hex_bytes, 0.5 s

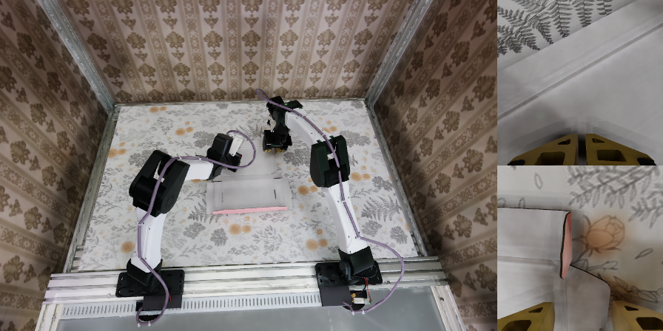R 107 919 631, -17 99 3, 98 17 9, 32. L -43 920 602, 33 70 64, 89 0 -46, 0. Camera 935, 1 86 52, 100 -1 0

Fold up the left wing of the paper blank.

8078137FC800800800A8E801806801800800800FFF
